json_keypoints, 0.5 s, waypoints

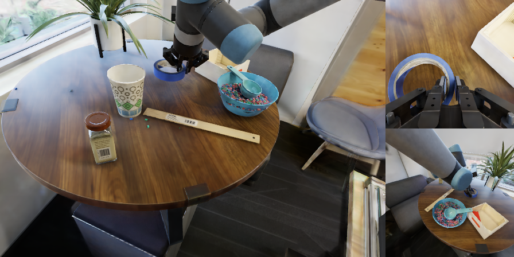R 751 -36 60, 29 -41 -87, -81 -58 0, 14. Camera 426 516 395, 32 -67 -67, -85 -52 11
{"arm": {"points": [716.0, 12.9, 163.6, 764.7, -26.0, 59.7, 736.8, -46.0, 59.8]}}

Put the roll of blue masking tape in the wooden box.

{"arm": {"points": [704.0, -6.4, 214.3, 746.6, -49.4, 110.3, 730.4, -61.0, 110.3]}}
